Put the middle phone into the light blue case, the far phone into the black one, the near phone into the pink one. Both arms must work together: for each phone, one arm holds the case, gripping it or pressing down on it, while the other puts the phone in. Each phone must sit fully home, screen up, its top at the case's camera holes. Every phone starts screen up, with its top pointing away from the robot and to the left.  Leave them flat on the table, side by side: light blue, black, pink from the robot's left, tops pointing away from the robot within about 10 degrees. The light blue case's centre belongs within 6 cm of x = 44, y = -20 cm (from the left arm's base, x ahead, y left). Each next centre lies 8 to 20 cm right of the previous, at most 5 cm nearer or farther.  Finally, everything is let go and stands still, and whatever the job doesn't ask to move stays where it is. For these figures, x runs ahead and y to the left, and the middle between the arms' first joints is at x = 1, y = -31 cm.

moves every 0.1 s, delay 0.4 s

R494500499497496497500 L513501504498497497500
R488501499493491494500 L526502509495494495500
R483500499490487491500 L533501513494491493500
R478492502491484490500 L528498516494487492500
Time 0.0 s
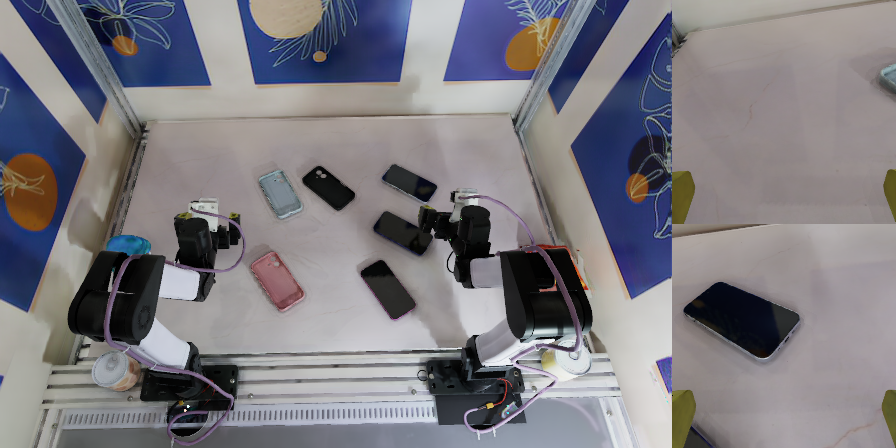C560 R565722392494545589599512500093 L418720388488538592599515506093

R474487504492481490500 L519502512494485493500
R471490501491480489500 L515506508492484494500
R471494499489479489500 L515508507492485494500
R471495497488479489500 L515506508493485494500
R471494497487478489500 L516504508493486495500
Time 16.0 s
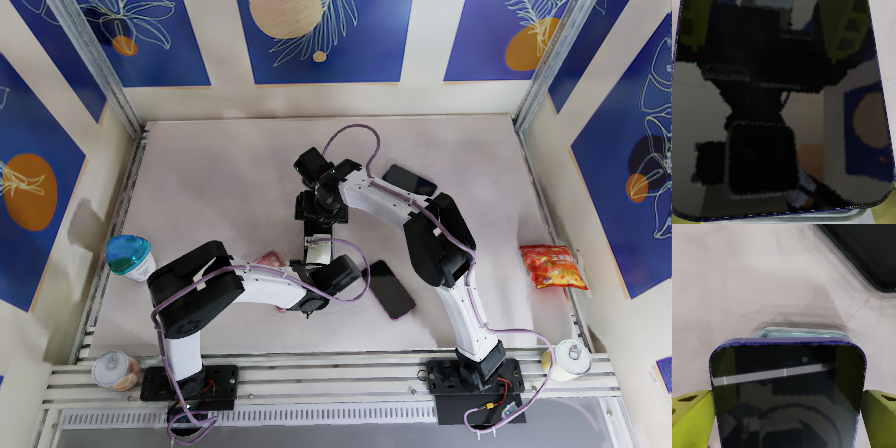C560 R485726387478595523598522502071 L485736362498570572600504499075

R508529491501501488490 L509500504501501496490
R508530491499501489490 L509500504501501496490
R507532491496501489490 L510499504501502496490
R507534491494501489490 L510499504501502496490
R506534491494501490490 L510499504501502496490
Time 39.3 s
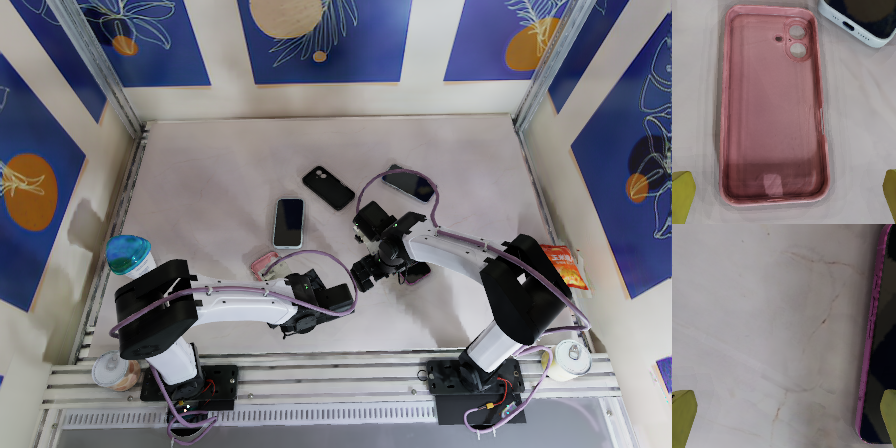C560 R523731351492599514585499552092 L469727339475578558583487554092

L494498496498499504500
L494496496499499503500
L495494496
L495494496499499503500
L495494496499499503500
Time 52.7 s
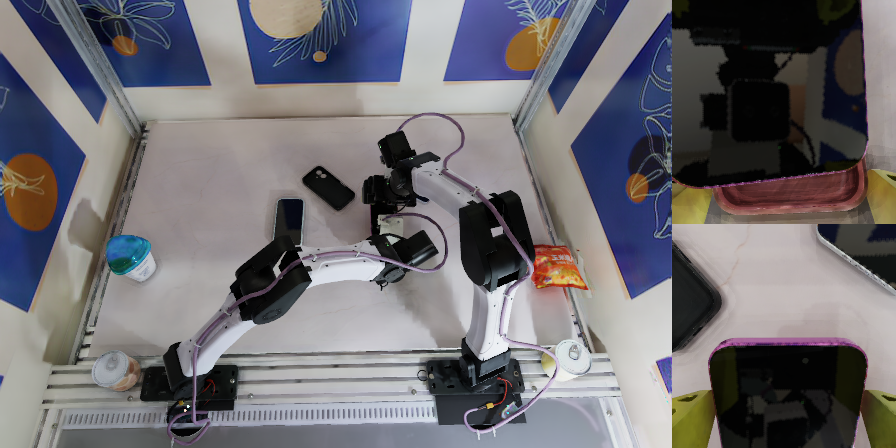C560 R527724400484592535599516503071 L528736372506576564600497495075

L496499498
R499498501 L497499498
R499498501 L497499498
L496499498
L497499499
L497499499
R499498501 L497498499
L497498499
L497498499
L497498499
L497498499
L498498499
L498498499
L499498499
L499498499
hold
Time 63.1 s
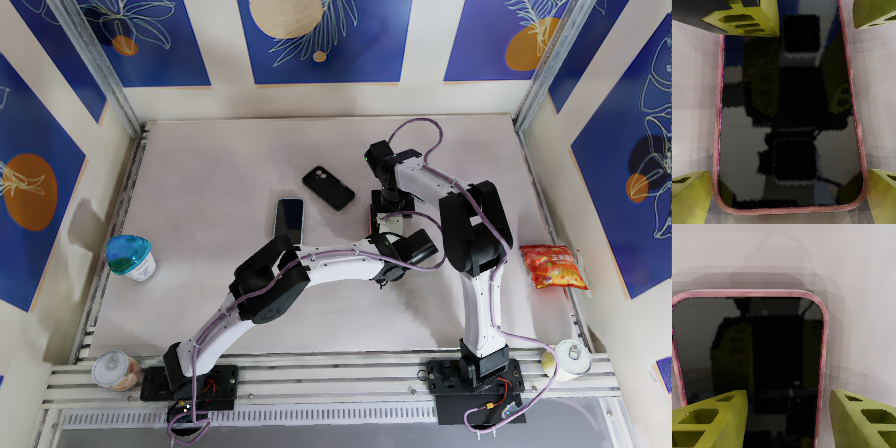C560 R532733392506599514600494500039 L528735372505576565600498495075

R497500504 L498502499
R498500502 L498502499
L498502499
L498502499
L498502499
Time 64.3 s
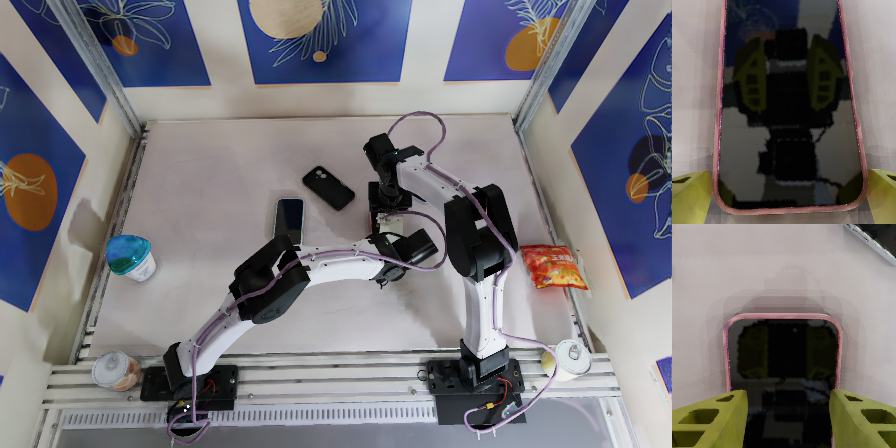C560 R529728396501598522600499499039 L528735372505576565600498495075

R501503499 L498502499
R501503499 L498502499
R501503499 L498501499
R501502499 L498501499499500501519
R501502499 L498500500499500500519
R502500501500500500505 L499498499500500500515
R503498504500500500505 L499499498
R506492510502499501520 L499495497499500500500
R509487515503498501518 L498491498499500499500
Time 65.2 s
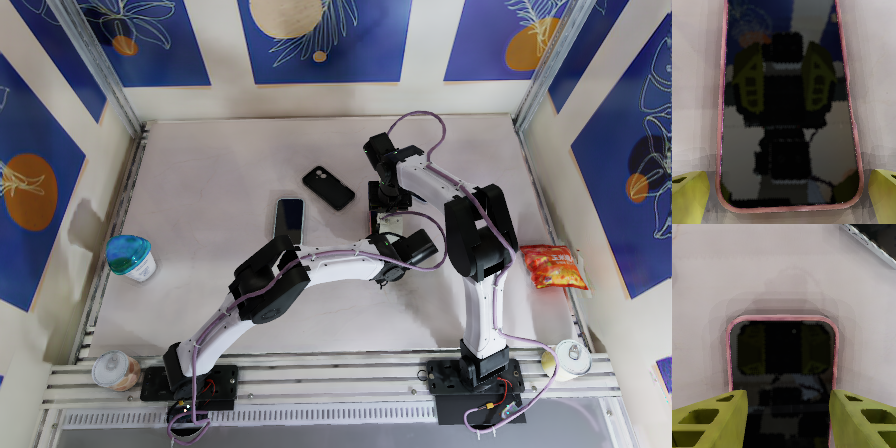C560 R529728396501597522600499499039 L528735372505576565600498495092

R512486518504494501519 L498482498500500498500
R516487521505491501510 L497476497500500497500
R518491521506486501513 L488479501500499498500
R515492522508482502508 L479485505499497500500
R511492523509481502511 L468498512497495502500
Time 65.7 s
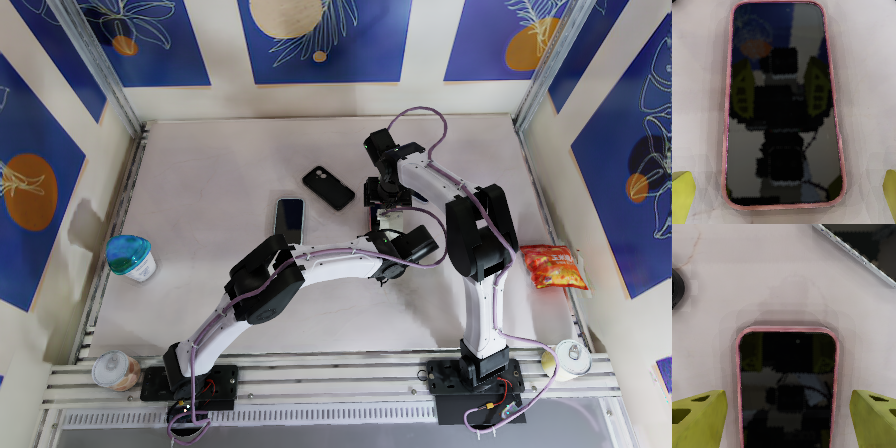C560 R529724400499597526600501500065 L529728373508574567600494495092

R508492521509482502507 L460507520497493503500
R506493518509483502500 L454513524496492504500
R503493517509484502508 L456513525497493503500
R501494516508484502508 L461510524498494501500
R500495515508485502505 L464508524498494500500
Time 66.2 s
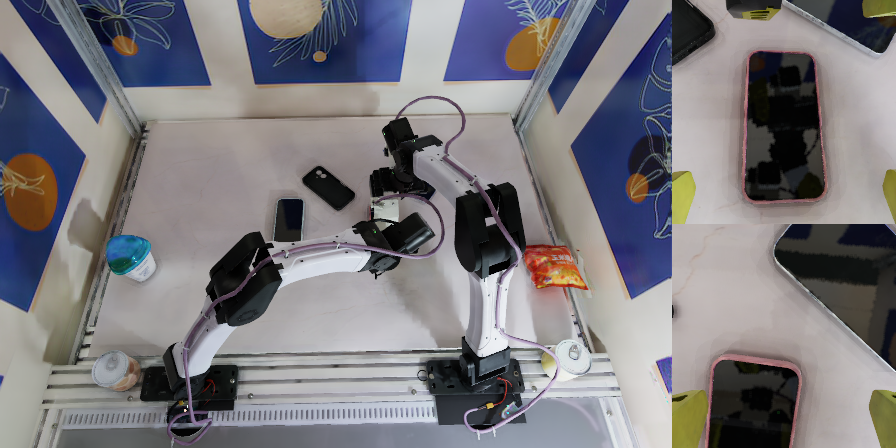C560 R535723406494595530599502516083 L523717376509571569599489499092

R499496512506488502500 L476507518499497499500
R493497513507489502500 L476507519499497498500
R487498513507489502500 L474509519498497499500
R482498514507488503500 L469509523498496499500
R485500513506490502500 L476508520498497498500
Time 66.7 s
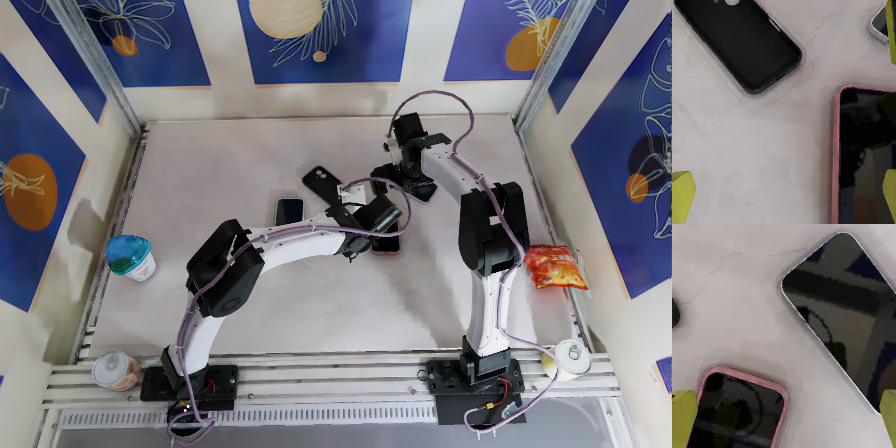C560 R535721411487593535595502531091 L504718385498572569599492511092

R477500513506490502500 L476509519497497498500
R468499512507490503500 L476509519497497498500
R460498512507488503500 L471510521497497498500
R466498510506490503500 L477511517497498498500
R468498511506491503500 L477511517497498497500
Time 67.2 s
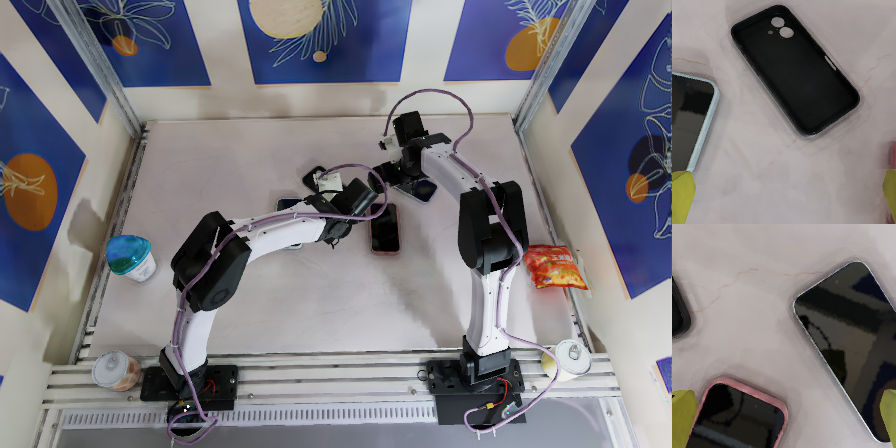C560 R533722413483591537592501540091 L492718393491572569598493520092

R470499511506491503500 L477510518497498497500
R466499512507490503500 L472510521497498497500
R470499510506491503500 L477510518497499497500
R469499509506491503500 L477510519497499497500
R468498510507491503500 L478510519497499497500
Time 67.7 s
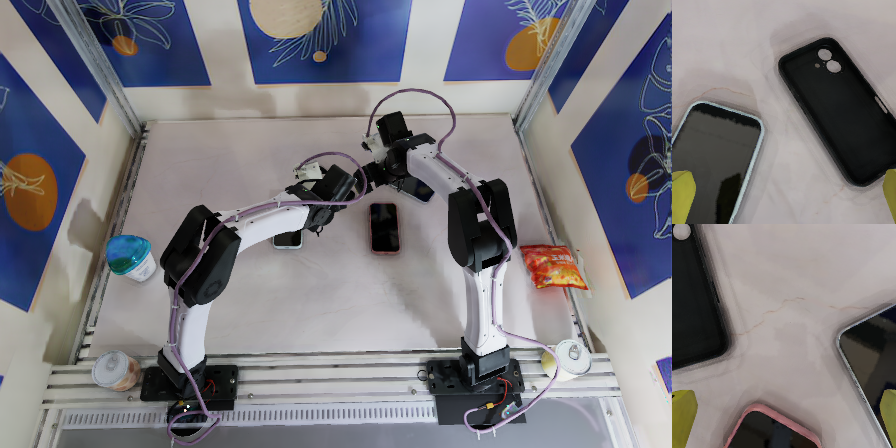C560 R522722415478590538588501548091 L479718400485571568596493528092

R465498512507491503500 L473510522497498496500
R458499512508489503500 L469510525497496496500
R454499512508488503500 L468510527497496496500
R458499510507488503500 L476509525498498496500
R461502510506489503500 L479509527498499496500
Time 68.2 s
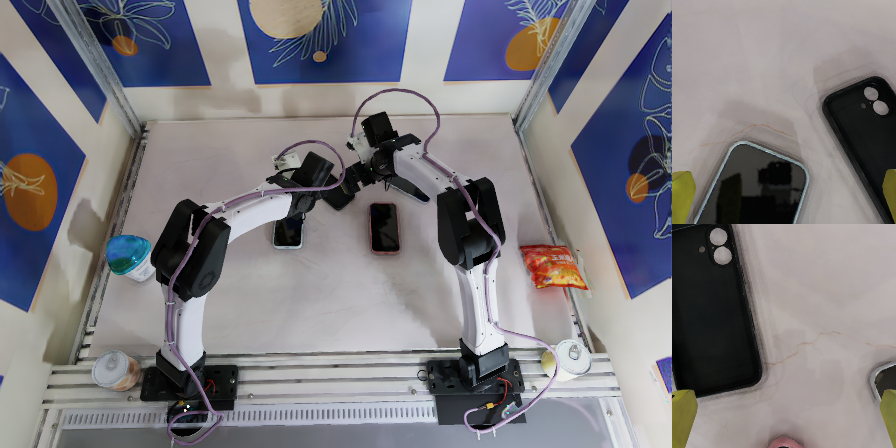C560 R512723417473588539583501555091 L466718408479571567593493537092

R466504509506490502500 L481512527498499496500
R469506509505491502500 L483514526498499497500
R477505506504493502500 L491519520497501497500
R483506505503494502500 L494525517495502498500
R489506504503496501500 L496528516494502497500
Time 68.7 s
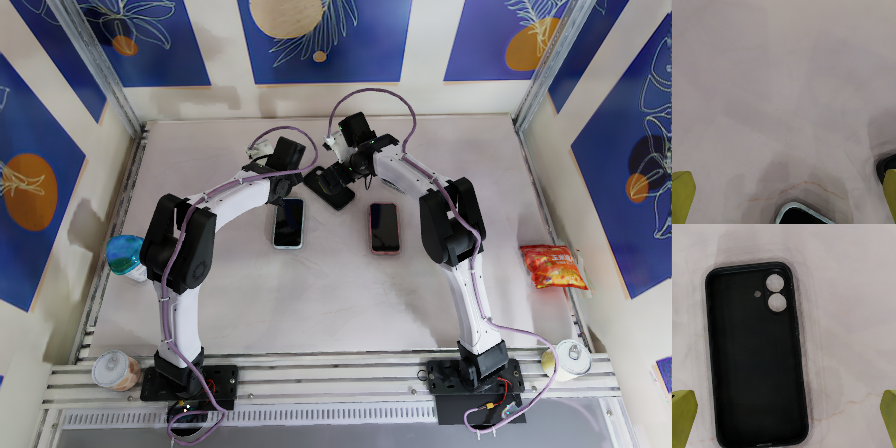C560 R498724420467585541577499564091 L451716415473571565589492546092

R491506506503496501500 L495527517495502497500
R491507506503496501500 L494527516495501497500
R491506506503496502500 L496527513495502498500
R491504505503497502500 L499527514495502497500
R490503505503497502500 L500527513495503497500
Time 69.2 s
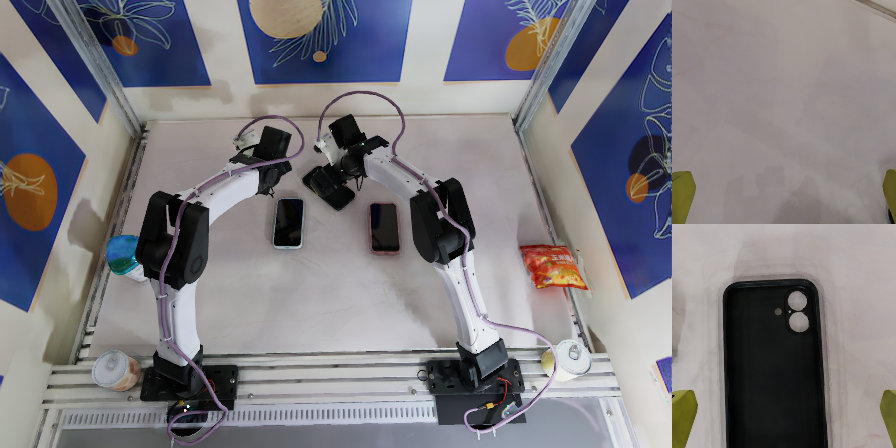C560 R494727420466585539574498567091 L444714420471570565587490549092

R490504505503497502500 L500526514495502497500
R490505505502497502500 L499527513495502497500
R491504505503497502500 L501527511494503498500
R491502505503497502500 L503529508494503498500
R491500504503497502500 L505529508494504498500
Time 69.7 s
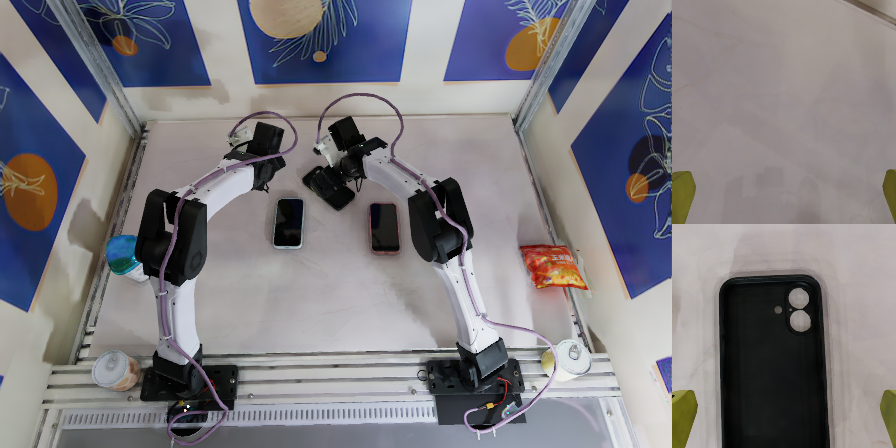C560 R494729420466586539574498568091 L440714422469570565585490551092

R491500504503497502500 L505529507494504497500
R491500504503497502500 L506529507494504497500
R491500504503497502500 L505529507494503497500
R492500503503497502500 L504526506494503498500
R494499502502498502500 L504519503496502499500
R497499502 L503510501
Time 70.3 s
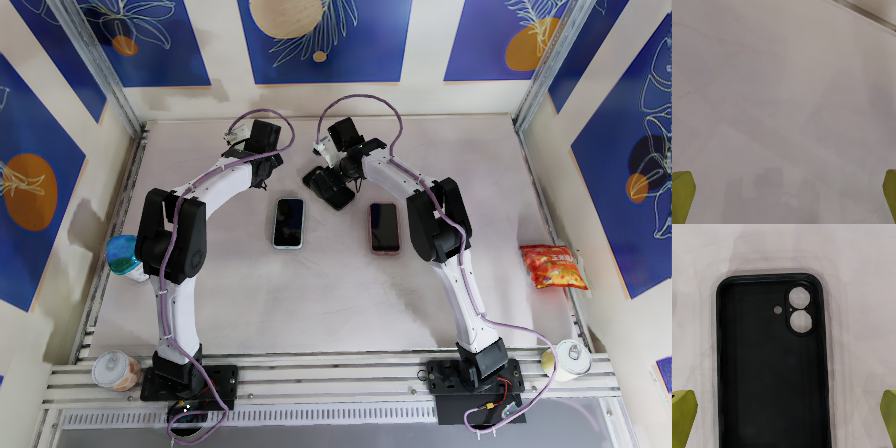C560 R493730421466586539573498568091 L440714424469570565585490551092

L502502501
hold
R501502499
R502502499
R502502499
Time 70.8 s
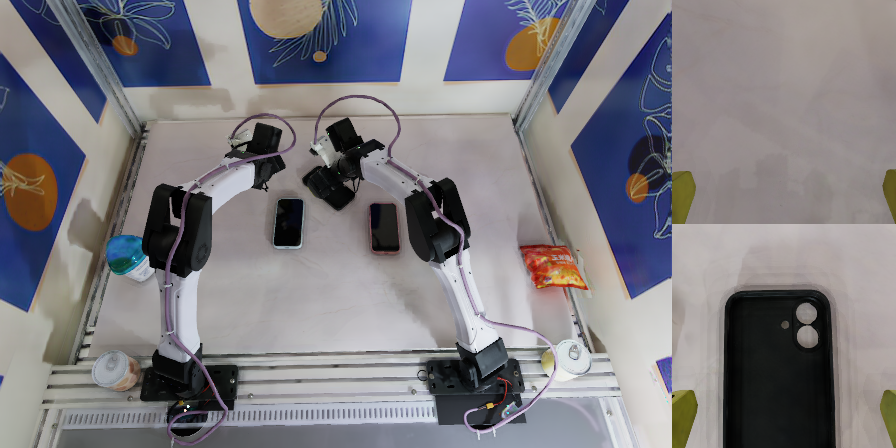C560 R491729422463584540572498570091 L441721425472574561586491550092

R502502499
R502502499
R502502499
R502502499
R502502499
R502502499
R502502499
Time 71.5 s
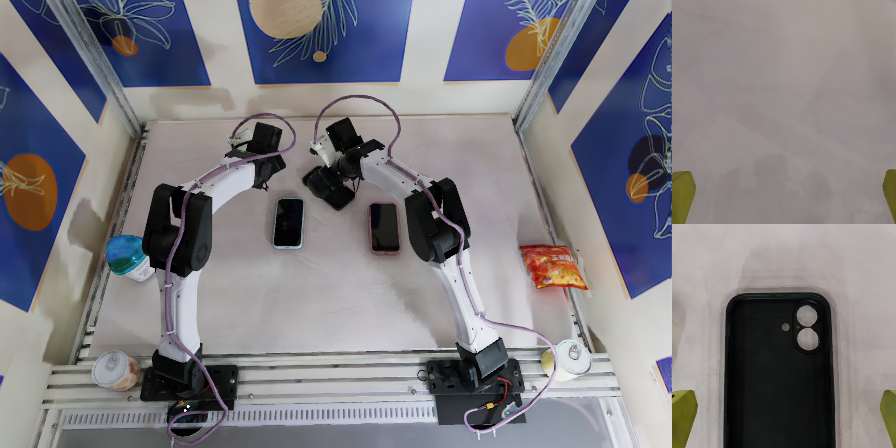C560 R491729422463584540572498570091 L441721425472574562586491550092

R502502499
R502502499
R501502499
R501502499
R501508497497499499500
R501514495496499499500
R501515494496499499500
R501515494496498498500
R501513494496498499500
R500512494496498499500
R501512495496498499500
R501511496497499498500
R502510496497499498500
R502509497
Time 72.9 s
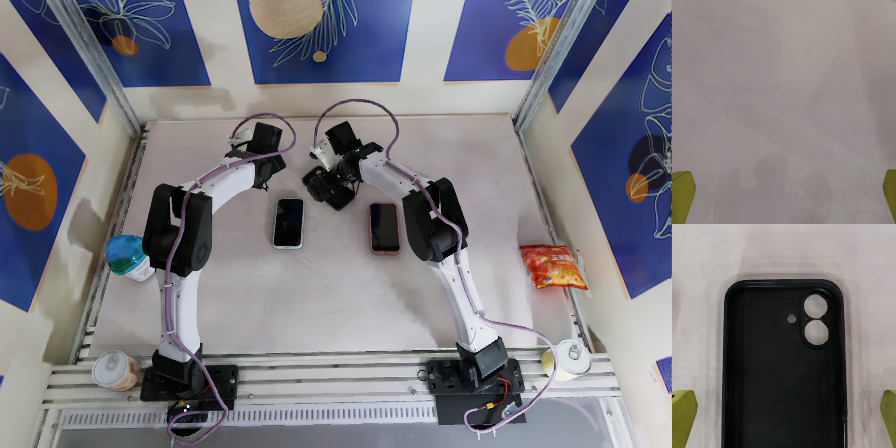C560 R491734421463585537571500571091 L441721425472574562586491550092

R501508498
R501506498500499498500
R501505499501500498500
R501503499
R501502500
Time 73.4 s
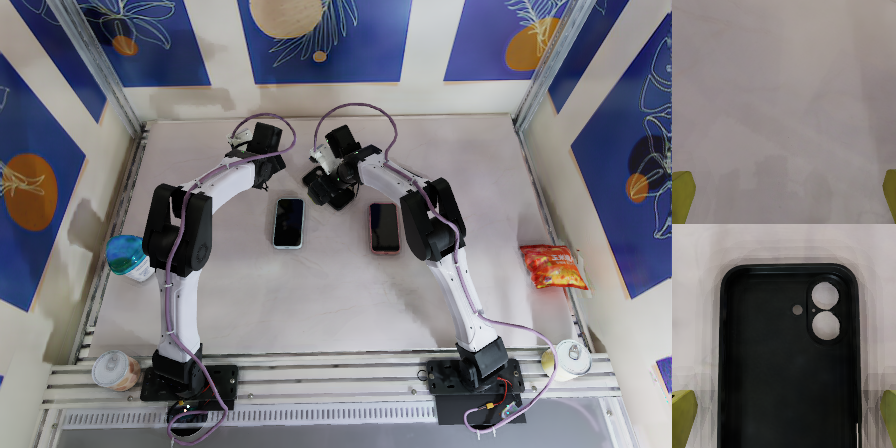C560 R491737420464586535571501571091 L441721425472574562586491550092

hold
hold
hold
hold
R501500499501500498469
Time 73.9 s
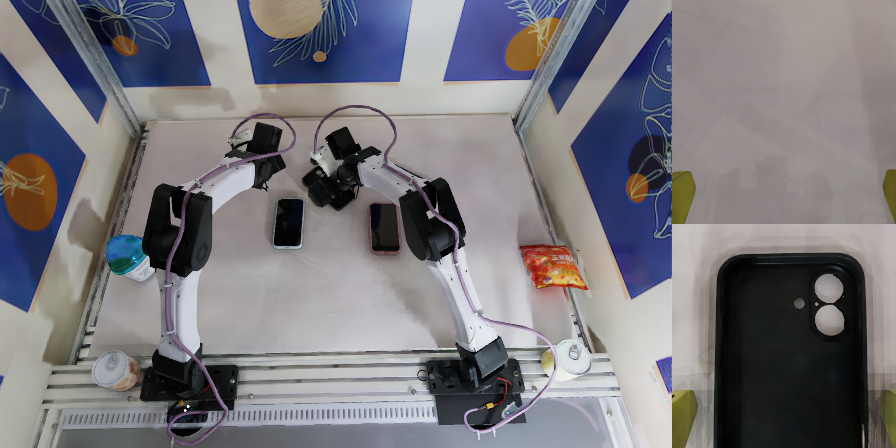C560 R491738420464587535571501571091 L441721425472574562586491550092

R500500498500500499469
R500500498500500499482
R500499497499500499486
R500499497499500499486
R500499497499500499486
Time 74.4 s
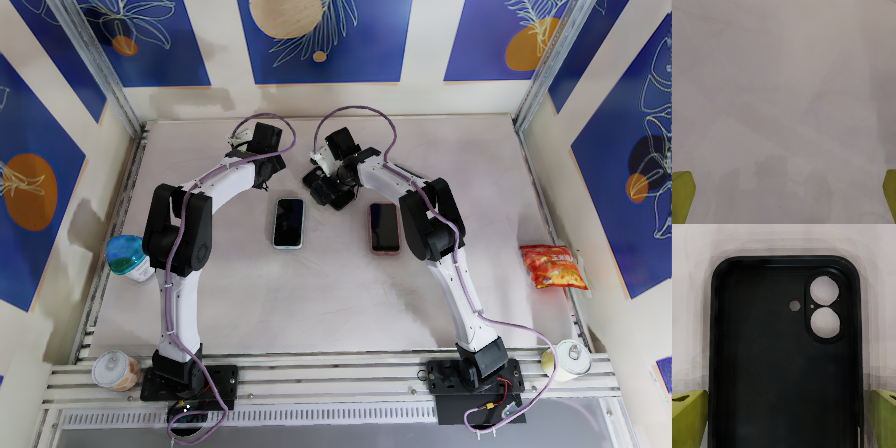C560 R491738420465586536571499571075 L441721425472574562586491550092

R500499497
R500499497
R500499497
R500499498
R500499498
R500499498
R500499498
R500499498
R500486498501500500490
R500472498503500502490
R500459498504500503490
R500446499506500504490
R501441499507504506490
R502441496508508507490
R505455486506516507490
R506467481504522507490
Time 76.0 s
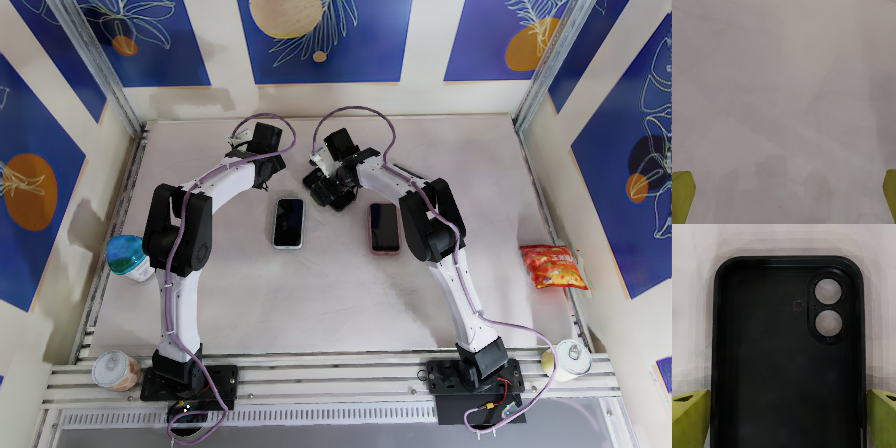C560 R491736418466587535570499571075 L441721425472574562586491550092

R505474480504527508490
R505474483506530510490
R506471486508532511490
R507469488508534512490
R506468490509534512490
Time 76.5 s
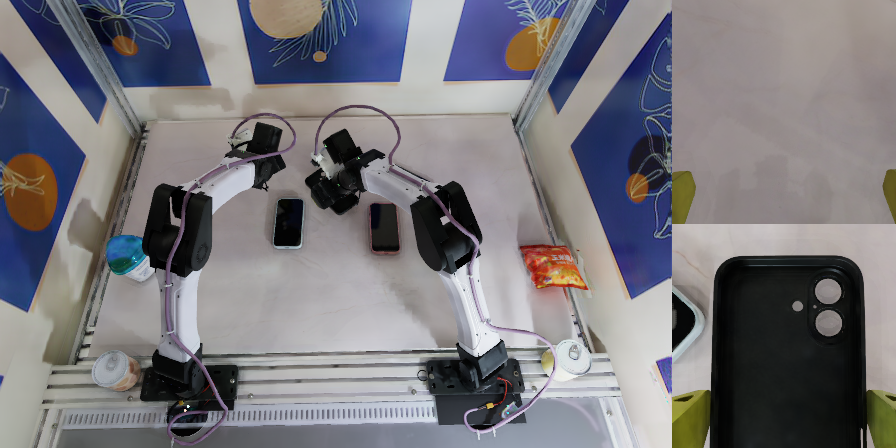C560 R494729407472588539579498561074 L441721425472574562586491550092

R506470488508535512490
R507475487507534511490
R508480487506533510490
R509492492505528507490
R510502496503522504490
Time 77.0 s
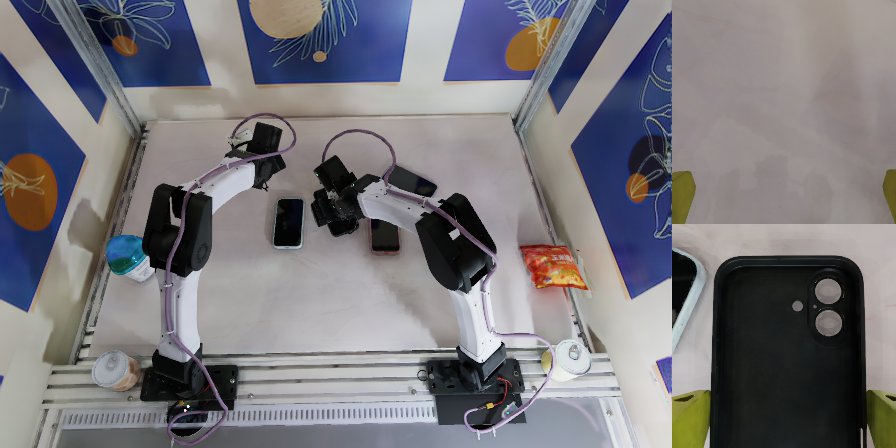C560 R497728393485588546595499532074 L441721425472574562586491550092

R510502501502516503490
R508506505502511501490
R507510506501508500490
R506515506500506499490
R505518505499505499490
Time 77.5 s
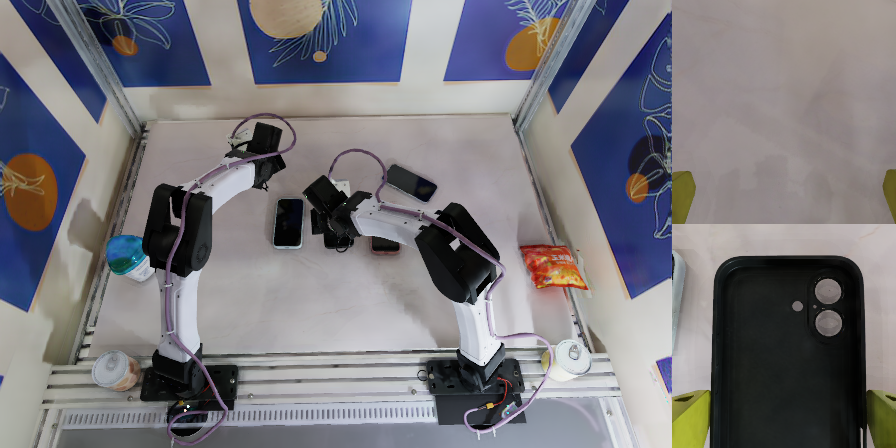C560 R497729386494586550600503506074 L441721425472574562586491550092

R504515505500504499490
R503511506500504500490
R502509507501504500490
R502511508501504500490
R501512508501504500490
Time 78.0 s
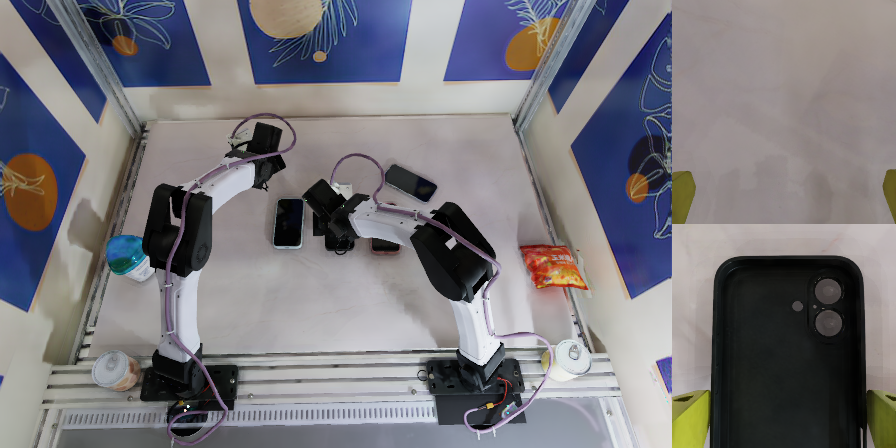C560 R499733386498587549600501503075 L441721425472574562586491550092

R501511508501504500490
R500507509502504501490
R500503510503503502490
R499500510503503502490
R499500510503503502490
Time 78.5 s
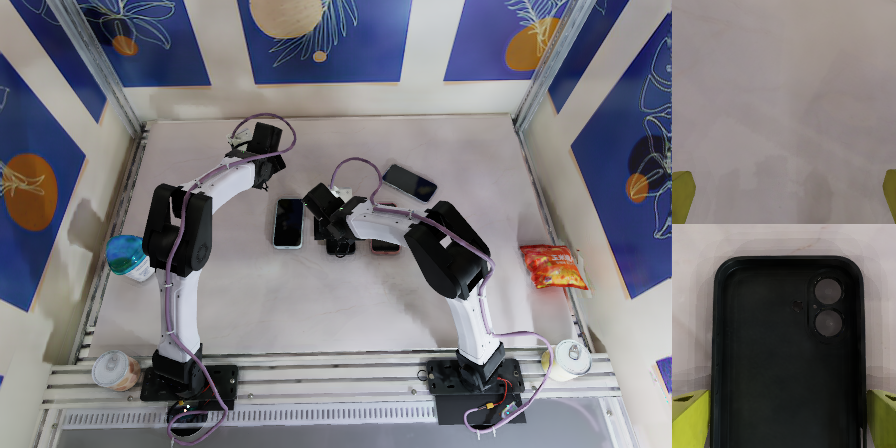C560 R499737385500588547600499502075 L441721425472574562586491550092

R499500510503503502490
R499500510503503502490
R500500509503503502490
R500499508502503502490
R501499506502502501490
R501499504
R500498503
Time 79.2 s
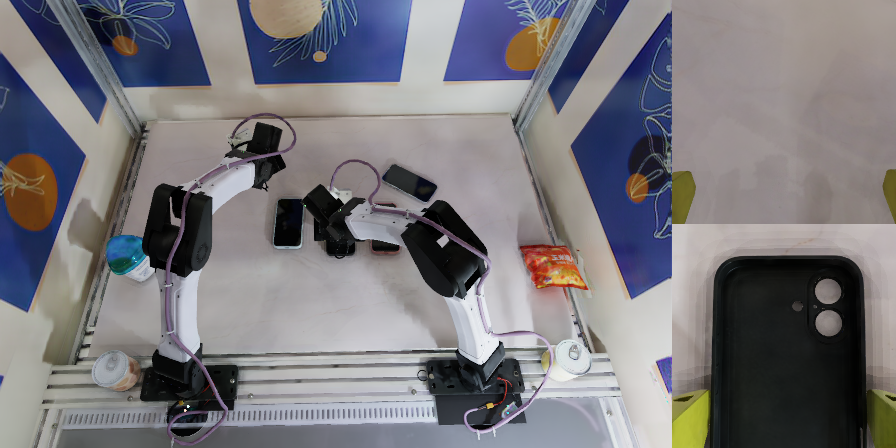C560 R499738386500588548600499501075 L441721425472574562586491550092

R500498502
hold
hold
R500502501
R500504501
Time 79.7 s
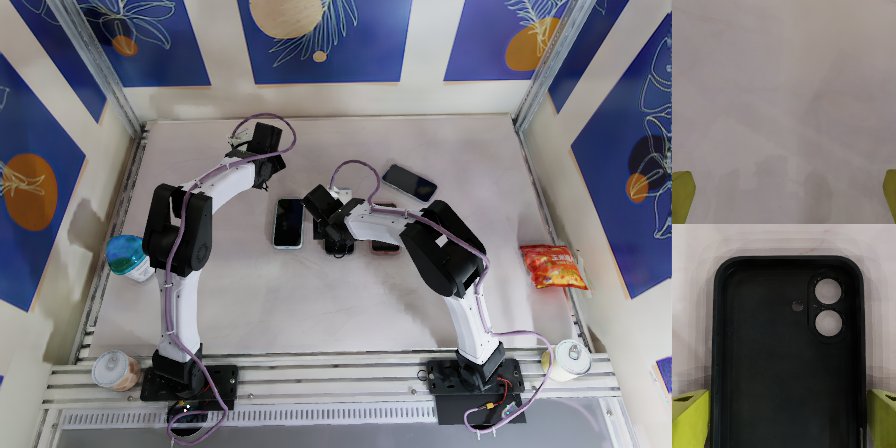C560 R498738387500587549600500500075 L441721425472574562586491550092

R500504501499501500519
R501502500499500500519
R501498500500500500515
R501493500
R501482500501500502500
R501472500502500503500
R501461501504499505500
R502449502505499506500
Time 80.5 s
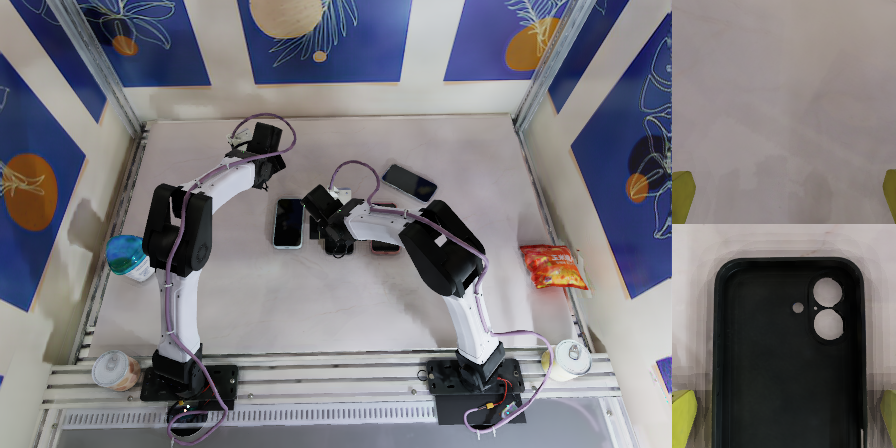C560 R498738387500587550600500500092 L441721425472574562586491550092

R511448507505494505500
R521456511503489502500
R531472516500483498500
R535486516497477496500
R527494509496476496500
R522493509496473497500
R519489511498471498500
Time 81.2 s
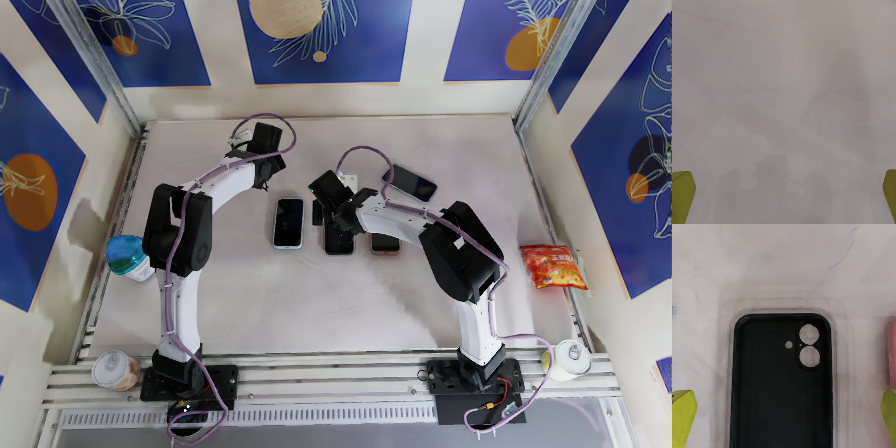C560 R503724394495583556600504503092 L441721425472574562586491550092

R515487509499473499500
R517486513499473499500
R519485516499471498500
R513484515499473499500
R516488515498472498500
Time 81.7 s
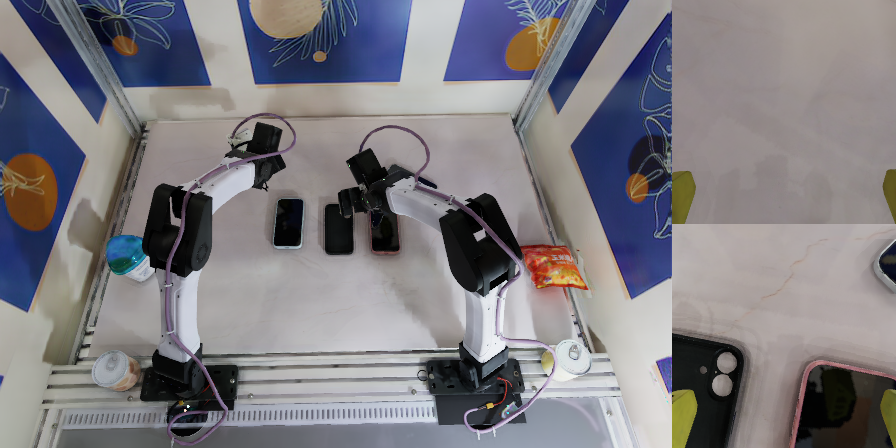C560 R519727402491587549597497523092 L441721425472574562586491550092

R517498512495471497500
R515504506493473497500
R518503507493472497500
R520501508493471497500
R514499507494473499500
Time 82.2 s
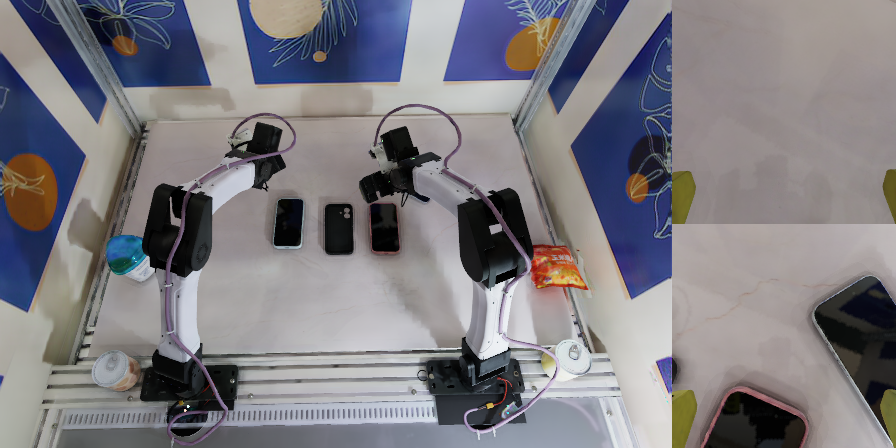C560 R530722412484587547589492545092 L441721425472574562586491550092

R515500505494474499500
R512503500493475499500
R509503499493476500500
R503502494493481501500
R500505491493484502500
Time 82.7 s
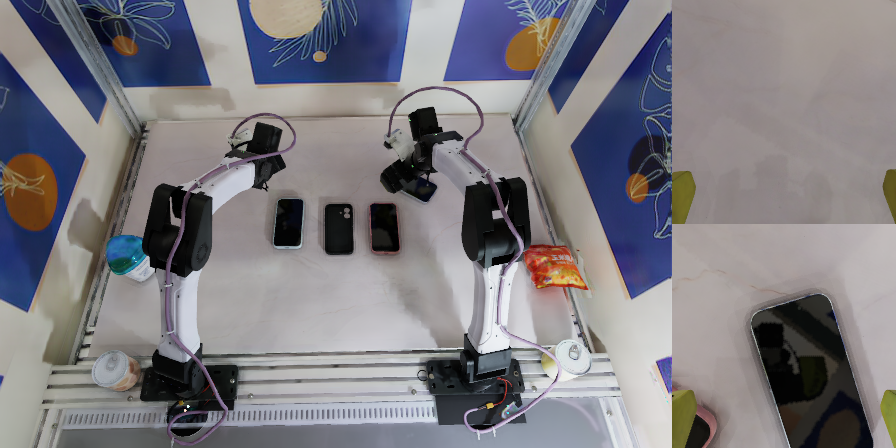C560 R543723422481590540576488563092 L441721425472574562586491550092

R497507490493486503500
R496508492493487504500
R496506491493489504500
R494505490493492505500
R492505489494493505500
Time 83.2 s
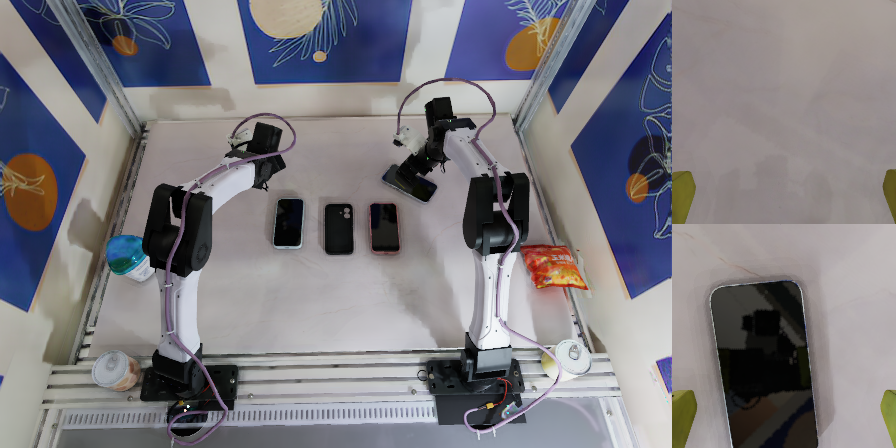C560 R549724425480592534564486575092 L441721425472574562586491550092

R490506489494494505500
R490508489494494505500
R490508489494494506500
R490505490495495506500
R490501491496495506500
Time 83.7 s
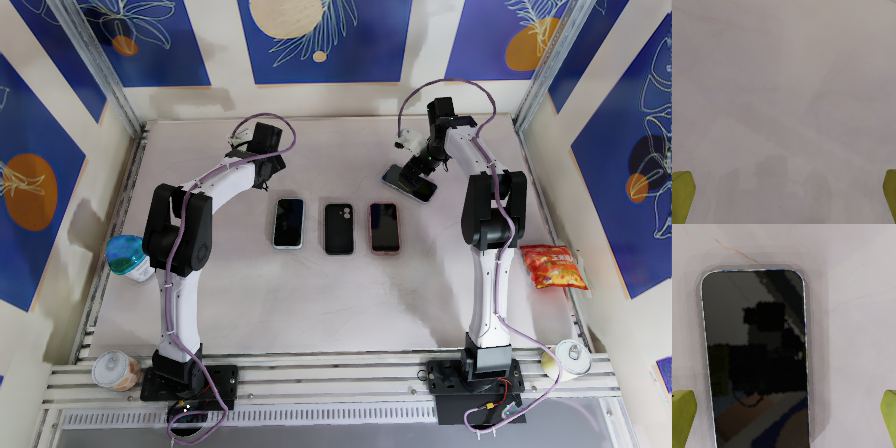C560 R551727426479593530560488579092 L441721425472574562586491550092

R490499491496495506500
R490499491496495506500
R490499491496496506500
R490499491496496506500
R492499492496496505500
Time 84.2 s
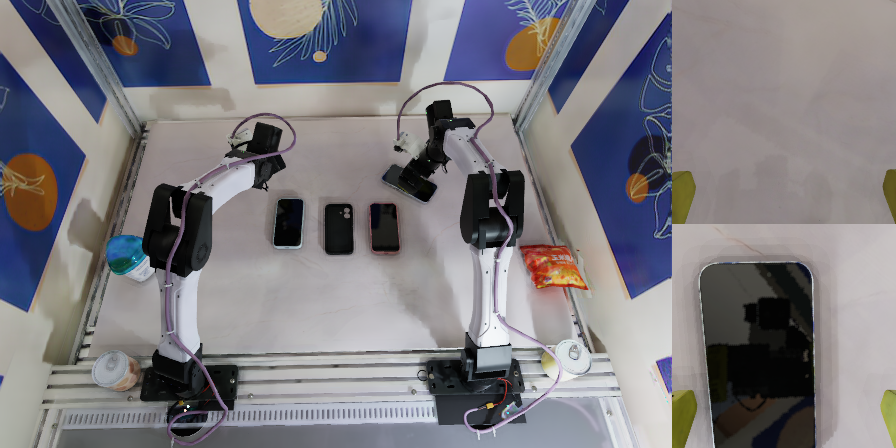C560 R551730425479594528560489579092 L441721425472574562586491550092

R494499494497497504500
R496500496498498503500
R498500497
hold
hold
hold
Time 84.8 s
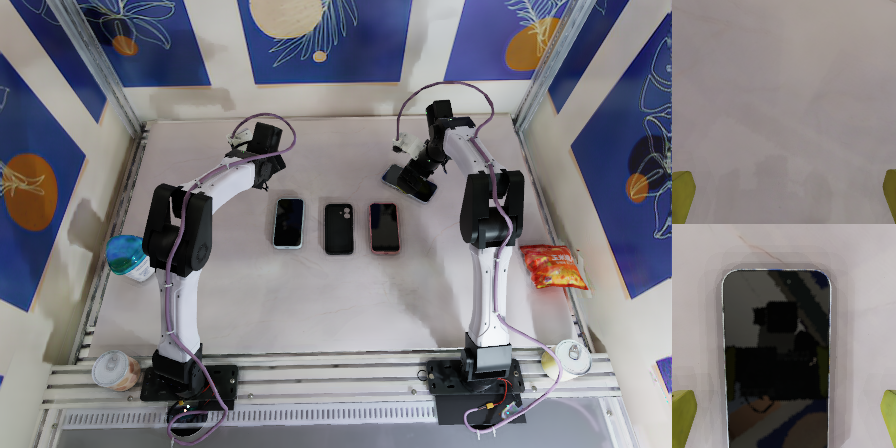C560 R548729424474593525557494582092 L441721425472574562586491550092

hold
R501507501
R501513500499500499500
R501514499
R501517499497500499500
R501516499
R501513500
